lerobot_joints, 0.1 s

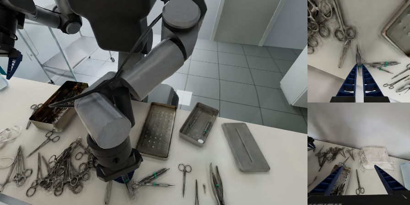R joints 18 -22 -32 -143 124 -71 69, 338 -313 231, 78 21 -59, 28 -96 3, 101. L joints -66 33 -64 -53 -115 -72 16, 480 203 33, 6 6 -100, -63 78 1, 13. Camera 620 328 536, -69 -18 -71, -25 97 0
{"right_j1.pos": 18.3, "right_j2.pos": -21.5, "right_j3.pos": -32.4, "right_j4.pos": -143.0, "right_j5.pos": 124.0, "right_j6.pos": -71.3, "right_j7.pos": 69.4, "right_grip.pos": 100, "left_j1.pos": -65.6, "left_j2.pos": 32.7, "left_j3.pos": -63.7, "left_j4.pos": -53.4, "left_j5.pos": -114.6, "left_j6.pos": -71.7, "left_j7.pos": 15.9, "left_grip.pos": 13}

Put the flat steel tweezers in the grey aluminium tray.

{"right_j1.pos": 18.3, "right_j2.pos": -21.5, "right_j3.pos": -32.4, "right_j4.pos": -143.0, "right_j5.pos": 124.0, "right_j6.pos": -71.3, "right_j7.pos": 69.4, "right_grip.pos": 100, "left_j1.pos": -66.1, "left_j2.pos": 38.3, "left_j3.pos": -62.4, "left_j4.pos": -63.6, "left_j5.pos": -114.0, "left_j6.pos": -75.8, "left_j7.pos": 8.6, "left_grip.pos": 0}
